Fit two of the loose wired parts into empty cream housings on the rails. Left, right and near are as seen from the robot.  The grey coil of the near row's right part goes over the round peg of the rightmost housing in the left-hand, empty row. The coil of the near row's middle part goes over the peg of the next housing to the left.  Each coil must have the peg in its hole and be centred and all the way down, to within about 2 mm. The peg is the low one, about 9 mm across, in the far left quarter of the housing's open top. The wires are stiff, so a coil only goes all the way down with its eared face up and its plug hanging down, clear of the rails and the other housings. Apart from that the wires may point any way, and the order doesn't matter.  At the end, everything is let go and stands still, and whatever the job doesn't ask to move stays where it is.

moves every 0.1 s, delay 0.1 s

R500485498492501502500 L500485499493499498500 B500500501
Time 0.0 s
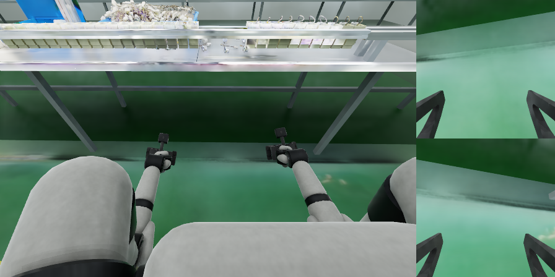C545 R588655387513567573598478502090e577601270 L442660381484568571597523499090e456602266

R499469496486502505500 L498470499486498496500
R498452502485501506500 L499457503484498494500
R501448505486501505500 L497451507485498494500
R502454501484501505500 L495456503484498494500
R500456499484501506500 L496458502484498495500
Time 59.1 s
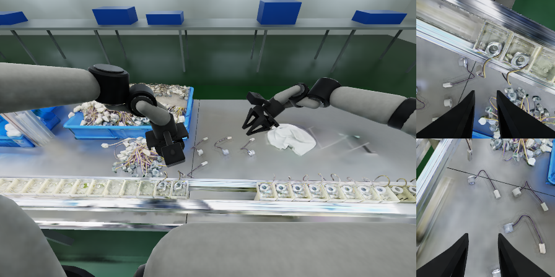C546 R528600356432570481473500596032e602541287 L471597321508599488408503461023e416512264

hold
hold
hold
hold
hold
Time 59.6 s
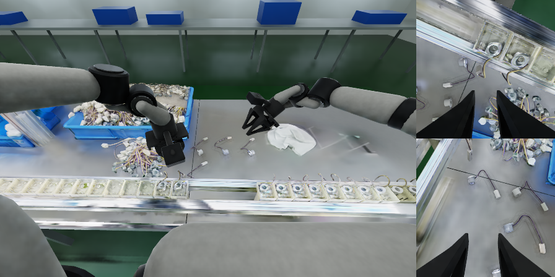C546 R528600356432570481473500596032e602541287 L471597321508599488408503461023e416512264

done
